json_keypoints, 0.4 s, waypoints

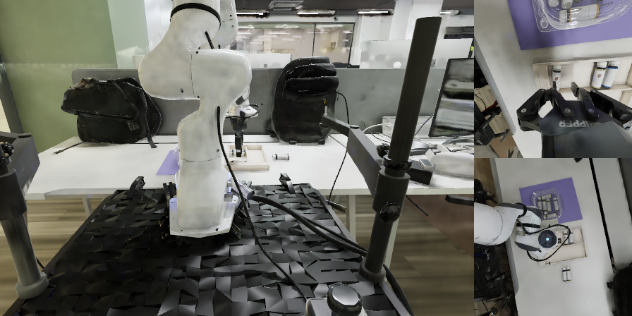R 473 -125 55, -3 0 -100, 99 -13 -3, 42. Camera -641 -68 443, 94 -4 -35, -4 -100 0
{"arm": {"points": [476.6, -124.8, 175.0, 442.3, -120.6, 55.9, 504.2, -129.0, 54.2]}}

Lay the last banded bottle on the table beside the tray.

{"arm": {"points": [470.3, -119.3, 164.4, 439.0, -115.0, 44.5, 500.8, -123.5, 44.3]}}
